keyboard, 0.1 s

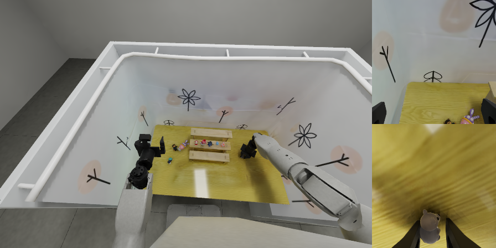R 426 975 324, -15 97 -21, 80 -1 -61, 24. L -168 597 294, 5 33 94, 100 -1 -4, 89. Base. Head 0 58. Camera 988, -1 84 54, 100 1 0

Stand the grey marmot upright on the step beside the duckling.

R> r1 w1 x9
